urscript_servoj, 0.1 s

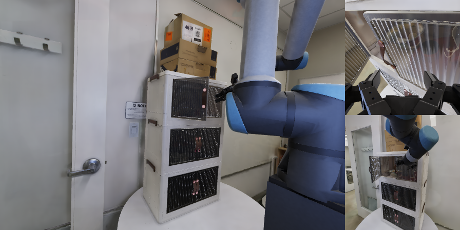R joints -240 -83 109 -84 -35 -109, 498 -189 699, 56 67 -49, 64 -72 -27, 70. Camera -107 452 626, 87 -49 -4, -49 -87 5
servoj([-4.1885, -1.4541, 1.9095, -1.4719, -0.6089, -1.9103])
rq_move(44)

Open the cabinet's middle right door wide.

servoj([-4.1641, -1.4532, 1.9171, -1.5190, -0.5913, -1.8636])
rq_move(43)
